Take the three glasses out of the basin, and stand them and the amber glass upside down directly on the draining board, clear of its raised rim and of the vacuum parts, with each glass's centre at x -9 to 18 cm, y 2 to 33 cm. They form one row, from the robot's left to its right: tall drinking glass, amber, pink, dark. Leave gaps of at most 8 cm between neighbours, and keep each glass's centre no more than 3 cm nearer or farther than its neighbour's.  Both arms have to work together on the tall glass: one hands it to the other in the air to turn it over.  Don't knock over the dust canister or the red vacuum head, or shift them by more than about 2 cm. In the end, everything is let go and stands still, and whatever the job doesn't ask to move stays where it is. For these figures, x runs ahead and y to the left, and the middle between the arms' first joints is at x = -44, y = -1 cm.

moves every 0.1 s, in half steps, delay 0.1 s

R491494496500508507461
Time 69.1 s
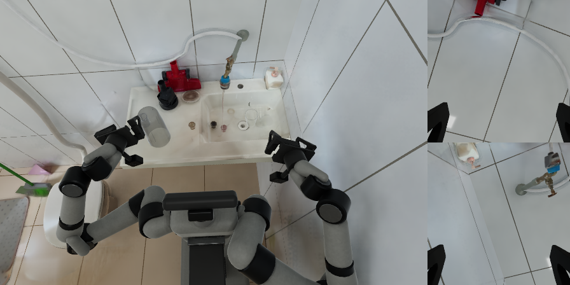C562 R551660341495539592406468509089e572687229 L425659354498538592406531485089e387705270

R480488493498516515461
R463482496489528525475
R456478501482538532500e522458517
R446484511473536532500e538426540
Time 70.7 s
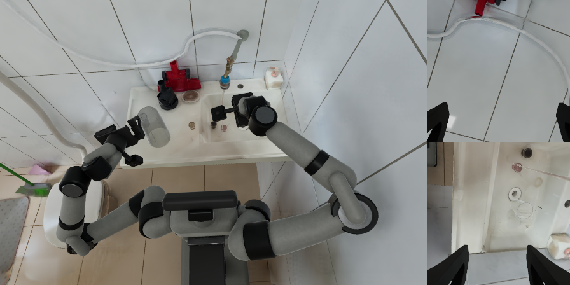C562 R518677369491595529483469594049e574635281 L425659354498538592406531485089e387705270

R467618571472508524500
R468620568476506522500
R466620569480506521500
R465620567483504519500
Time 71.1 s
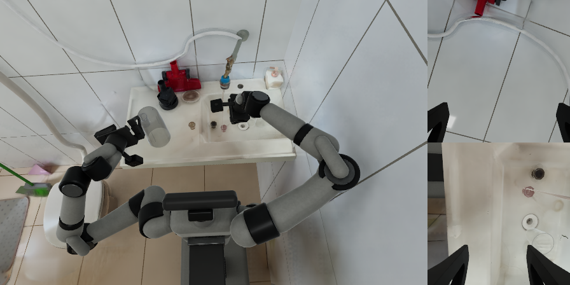C562 R513700384477596514494484599049e573639303 L425659354498538592406531485089e387705270

R465620567485504518500
R464622565485504518500
R464622565488504519500
R465622567490502518500
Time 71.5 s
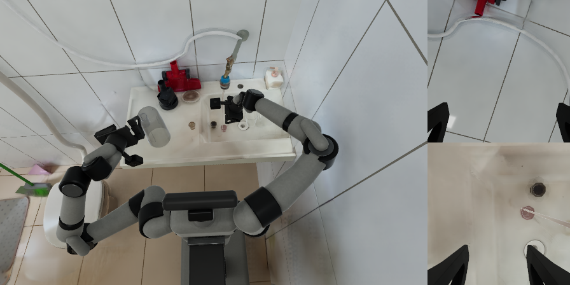C562 R508723399465593507500493600049e570651322 L425659354498538592406531485089e387705270

R467624566490502515500
R467624566494502513500
R463624566495502512500
R463614559497500511500
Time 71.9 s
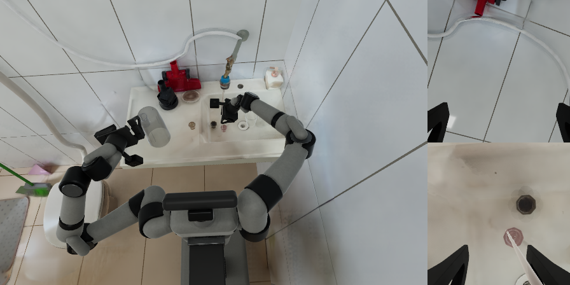C562 R503746414455589504505498600049e564668337 L425659354498538592406531485089e387705270

R462606550496500509500
R467578531497498507500
R471556515
R481526504
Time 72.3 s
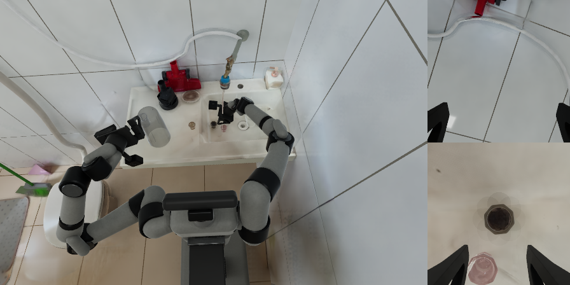C562 R499765424451587504507500600049e554683346 L425659354498538592406531485089e387705270

R489506502
R496498500
R496496500
R497498499
R497498499
R497498499
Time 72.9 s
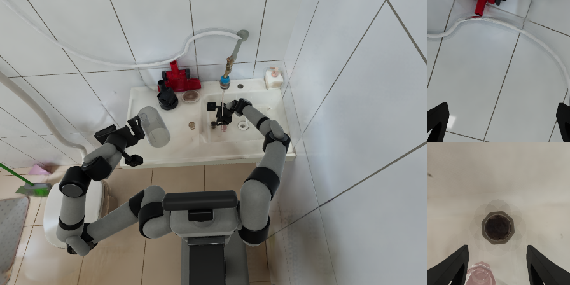C562 R498767425451587503506500600049e552686347 L425659354498538592406531485089e387705270

hold
hold
R488518500 L501498502497502495460
R478540502 L502496503497502490460
R468552498 L504492507493504481467
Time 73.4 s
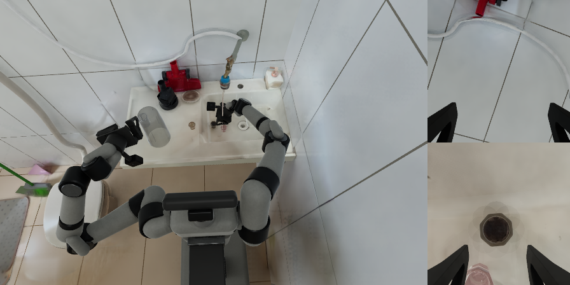C562 R496768425451587503505499600049e551687347 L425659354499538592407532485065e387705270

R471552494 L508492509489504474487
R478534499 L508490514486506469500
R486524504 L509490515485508467500
R495512503501502502495 L509490515485508463500
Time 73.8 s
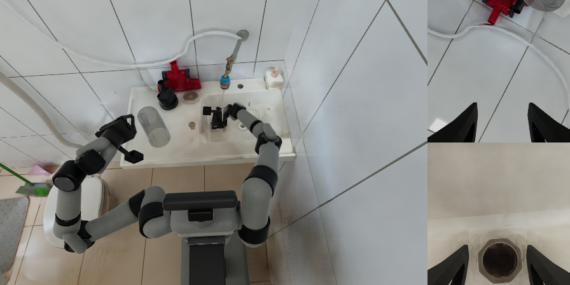C562 R491776425451587502504500600049e546692349 L427656356510544589414548486041e386703272

R497508499501502502495 L512490516485508463500
R500504500500502500460 L513492518486508462500e495496515
R503502501500502500460 L512492516486506462500
R502502499500502500467 L513484511490506464500
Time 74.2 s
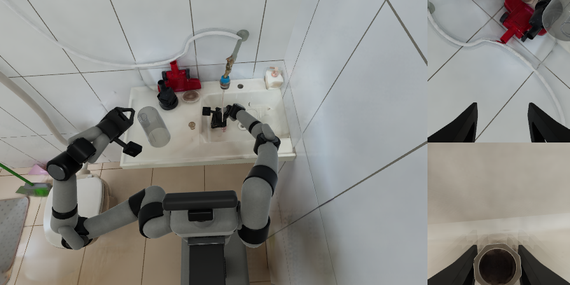C562 R491777425450587502505500600034e545693349 L429655359527549583429568483041e385701274

R502502499500500500467 L513484511492508463500
R502486496498502501467 L509490515488506461500
R505470492 L512492516488506461500
R503440477498500504490 L510496517488506461500
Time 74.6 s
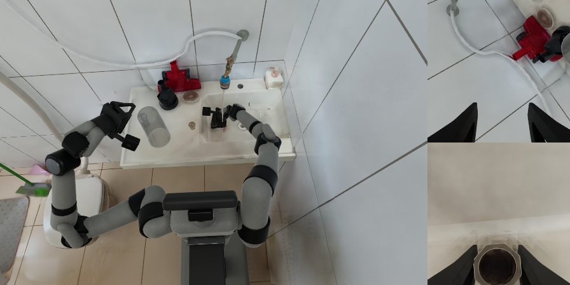C562 R491776424450586502505501600034e547692348 L432652361543545578448583481041e384701275

R498414466498502508490 L510498517488506461500
R492398447494502513490 L509498515488506461500
R488396433489504516490 L509500515488506461500
R482396427485504518490 L510502517489504462500
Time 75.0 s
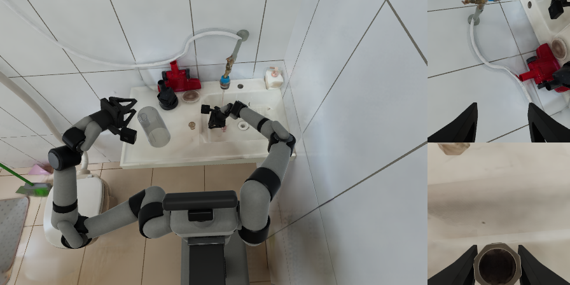C562 R487760413443582497505507600034e557683344 L434651364558537573471593476041e384702274

R476396428485502518490 L510504517489504462500
R472396433483502519490 L511506514488506461500
R467394433480502521490 L509506515490504459500
R466392439478500522490 L509506515490502459500
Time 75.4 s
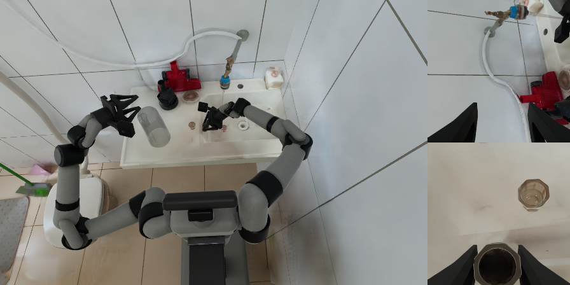C562 R481739398431571487504521598034e566673338 L436650367569524568496595470041e385703274

R464388443477500523490 L511508514490504459500
R462386448473498525490 L511510514490504459500
R460384452474496527490 L512510516490502459500
R461382462472496528490 L514510515491502461500
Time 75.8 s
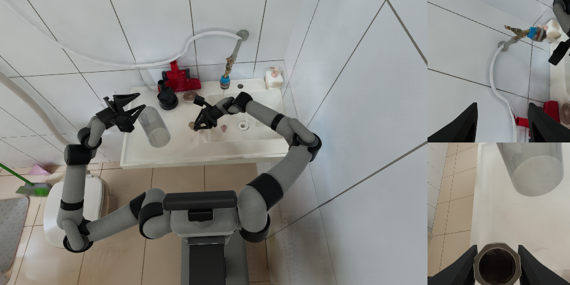C562 R472717387419554476498539592034e569667335 L439651370575507565522591465041e385706272

R459380466470494527490 L514512515491502461500
R460380475468494528490 L514514515489502462500
R459378482466494532490 L514514515490500464500
R461378493465492535490 L514510515493500472500
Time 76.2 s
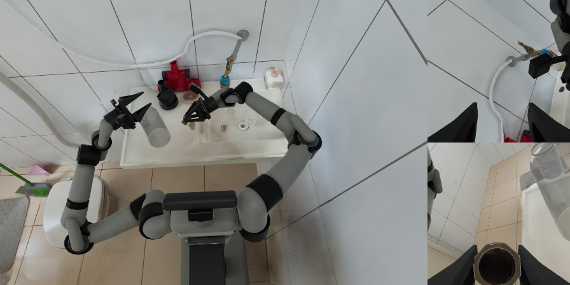C562 R465692381411529464486557581034e567664335 L442652373576490564544580460041e385707271

R463380501465490535490 L515510514493500476500
R467382511463490536490 L515506514495500484500
R468384517461488537490 L520508514497502490500
R472398524465488535490 L510504508
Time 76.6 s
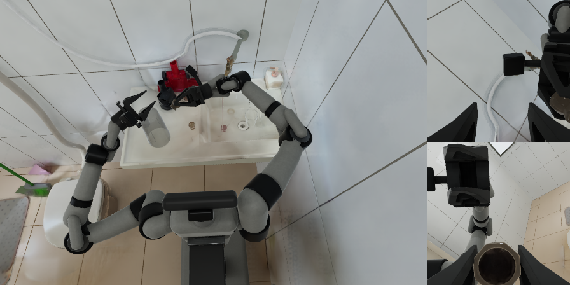C562 R459668383410495456465570562034e560665341 L445653376574481565556571458041e385707271

R476410526468488533490 L507502503
R483438519475492524490
R489460513482494517490
R496484505491496508490
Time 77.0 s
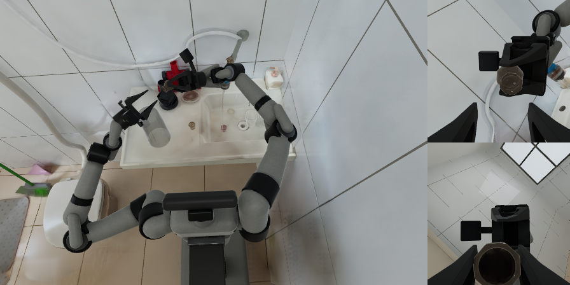C562 R455652388417469454448572546034e551667346 L445654377574481565556570457041e385706272

R499492503
hold
R501496497
hold
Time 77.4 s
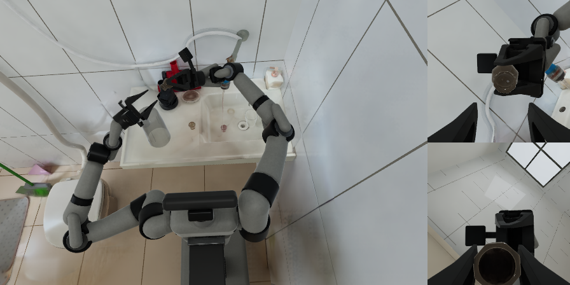C562 R455650389418466454446572544034e550667346 L446654377574481565557570457041e384706273

hold
L516498511503502505500
L533496524508504509500
L543492533509504511500
L544486534507502508500
L535488528504500507500
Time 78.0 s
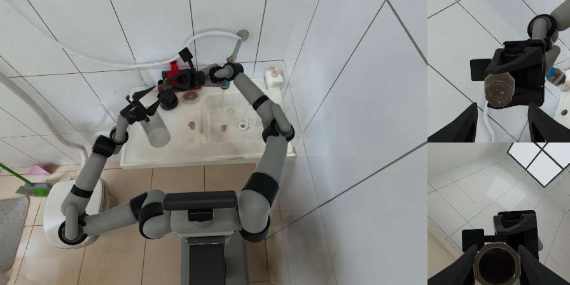C562 R455650389418466454446572543034e550667346 L452653381576481562553573457041e383700278

L527492519
L511494510501500502460
L500496504503498501460
L500500500501500502473
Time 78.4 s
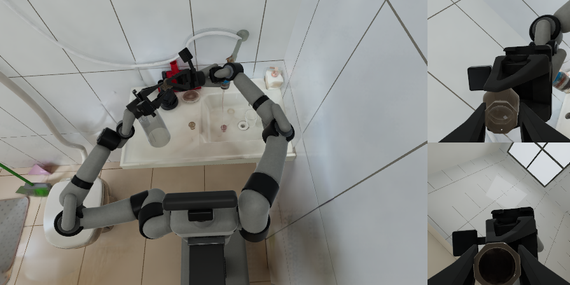C562 R455650388418466454446572543034e550667347 L456652385576482562552575458025e382694283

L500500500501500502477
L500500500501500502477
L500500500501500502477
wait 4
R500500500500500500517
R500500500500500500517
R500502500500500500516
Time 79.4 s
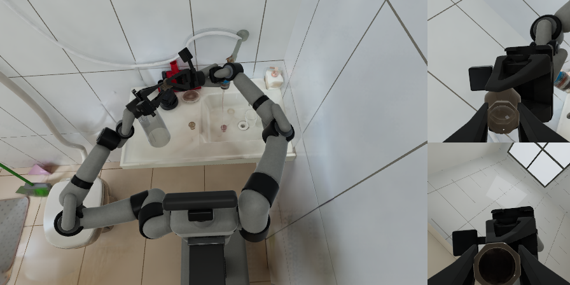C562 R455650388418466454446572543040e550667347 L456652385576482562552575459023e382694283

hold
hold
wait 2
R512508500503504493500
R526516501508506486500
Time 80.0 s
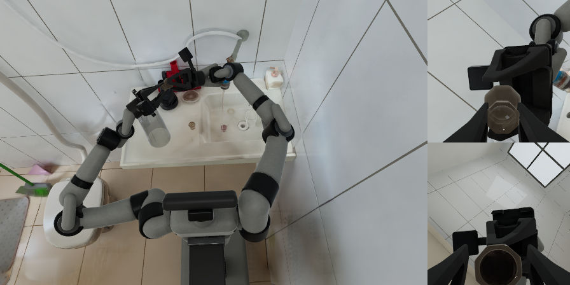C562 R455650388418466454446572543049e550667346 L456652385576482562551575459023e382694283

R530530492517514469500 L486502488494500501490
R522538478525520455500 L474504476489500504490
R520548474529520450500 L470506481476494510490
R522554482530520452500 L480518491463494515490
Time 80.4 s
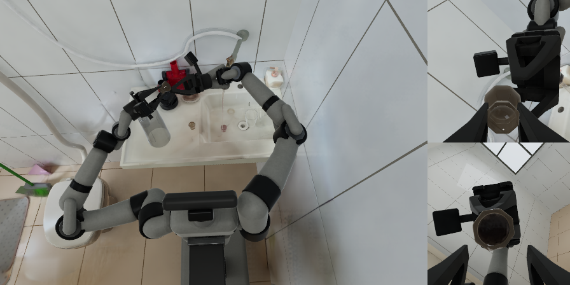C562 R459657385409490459467576556049e558661340 L453653382577489563549574453023e382696281

R528578497530520452500 L497528495457494521490
R534592506531520451500 L503534498455492522490
R542602517530518452500 L509542499455490522490
R548606522529516455500 L515550498455492522490
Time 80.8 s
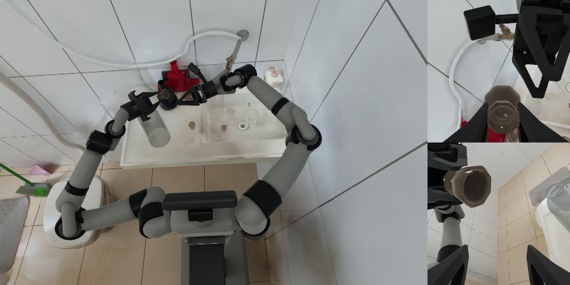C562 R464674384408528473500569573049e564654333 L452661382573521565542562433023e382694281

R552610532527514459500 L517560497455490522490
R553612534524512462500 L518564494457488521490
R556612539523510465500 L520574490458488523490
R557612538523510468500 L517580490458488523490
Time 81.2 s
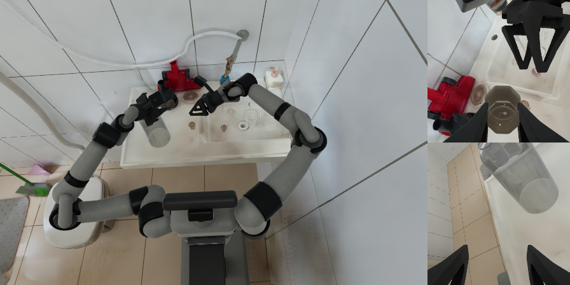C562 R474697390418557489524551582049e566653330 L456675381562552558540543419023e382683287

R561614543520510472500 L513592487458486523490
R562616542519508473500 L509602488458486523490e519468547
R562614545517508474500 L503608486460486524490e520484549
R564612548517508474500 L502624487458484520490
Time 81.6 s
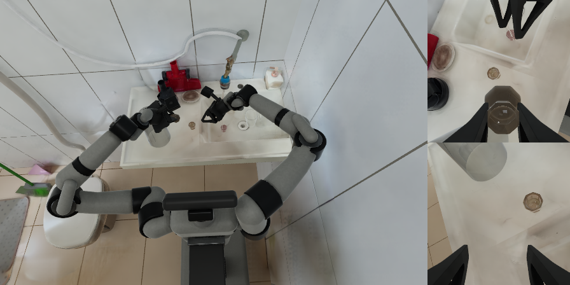C562 R486719398431573503538532587049e567657330 L458691379547576546542526413023e385674295

R563612547518508475500 L495634484460484519490
R562614545516506476500 L491622485466486518490
R563616544514506477500 L481620488470488516490
R563616547514506480500 L478622490471488517490
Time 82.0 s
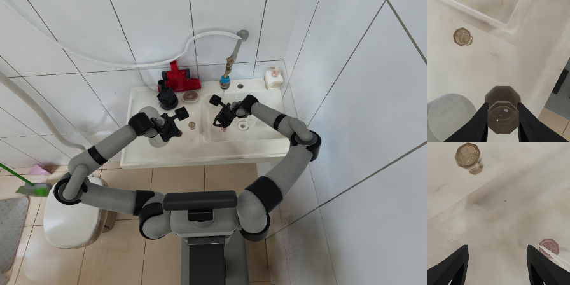C562 R499742408445582515546515587049e567664334 L457716376533590528549510413023e388673304

R554608540513504483500 L478608494478490513490e511500533
R548602534511504484500 L481596495481492511490e509496527
R528576523507502489500 L489562502492496507490
R511554514503500493500 L499538505498500504490
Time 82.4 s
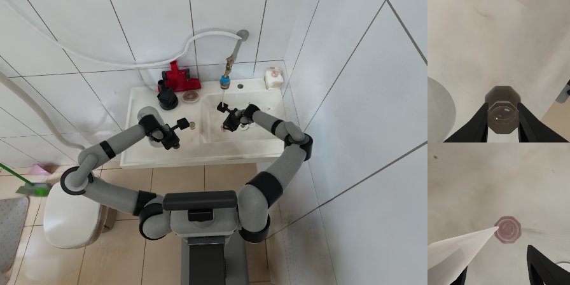C562 R510762416455586524550502586049e566674337 L452737375522596515554501416023e390674310

R500526507 L498522504
R499508503 L498512504e502492503
L500502504e501490502
R502500503 L499496503
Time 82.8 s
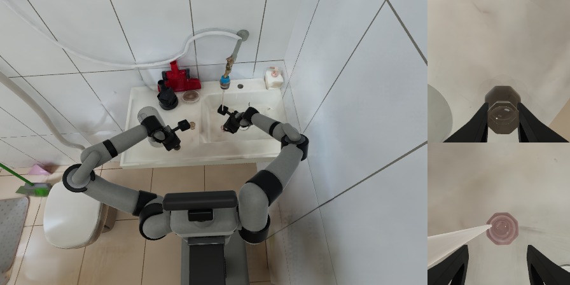C562 R510767417456587524550501587049e564677339 L452741375522597514555500416023e391674312

R503500505 L503496501
R503500505
hold
hold
